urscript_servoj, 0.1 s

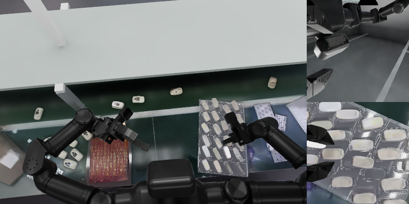R joints 105 -83 -90 -123 -119 67 -33, 243 -411 42, -1 0 -100, 27 -96 0, 48. L joints 96 112 93 -115 169 75 -35, 198 71 504, -50 -71 50, 30 39 87, 95. Camera 77 42 1265, 35 -2 -94, -9 -100 -1
servoj([1.8364, -1.4451, -1.5759, -2.1475, -2.0783, 1.1703, -0.5840]) # right
rq_move(142) # right
servoj([1.6804, 1.9630, 1.6297, -2.0153, 2.9580, 1.3101, -0.6026]) # left
rq_move(31) # left

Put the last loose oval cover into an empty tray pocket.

servoj([1.8166, -1.4258, -1.6058, -2.1539, -2.1151, 1.2072, -0.5981]) # right
rq_move(89) # right
